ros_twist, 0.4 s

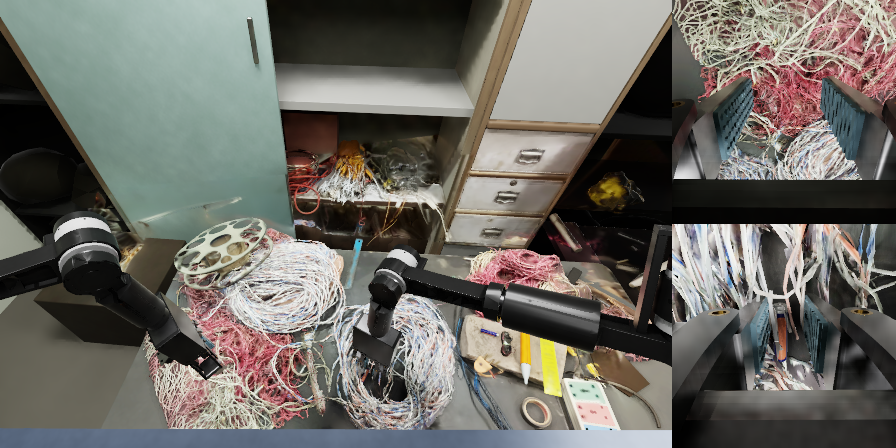R 420 -88 16, 0 0 -100, -52 -85 0, 21. L 380 250 178, 12 -13 -99, 77 64 1, 49. Base. Camera 107 -1 836, 71 0 -70, 0 -100 0

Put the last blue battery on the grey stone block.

right_twist: {linear: {x: 0.002, y: 0.008, z: -0.001}, angular: {x: 0.01, y: -0.01, z: 0.00}}
right_gripper: {position: 0.000}
left_twist: {linear: {x: 0.000, y: 0.000, z: 0.000}, angular: {x: 0.00, y: 0.00, z: 0.00}}
left_gripper: {position: 0.050}
cmd_vel: {linear: {x: 0.000, y: 0.000}, angular: {z: 0.000}}
